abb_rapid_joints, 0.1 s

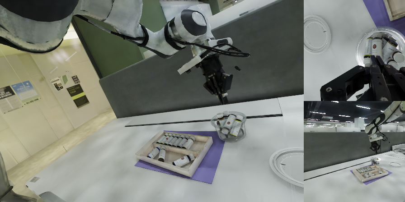R joints -14 58 0 -59 -10 105 23, 693 -217 150, -25 -13 -96, 54 81 -25, 0. Camera 160 -340 374, 75 61 -24, 51 -78 -38
MoveAbsJ [-13.7,57.9,-0.3,-58.5,-10.4,105.2,22.6], vmax, fine, tool0;
g_MoveTo 0.2;

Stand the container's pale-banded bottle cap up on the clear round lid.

MoveAbsJ [-13.3,61.5,-0.6,-53.9,-10.3,103.6,23.7], vmax, fine, tool0;
g_MoveTo 30.4;
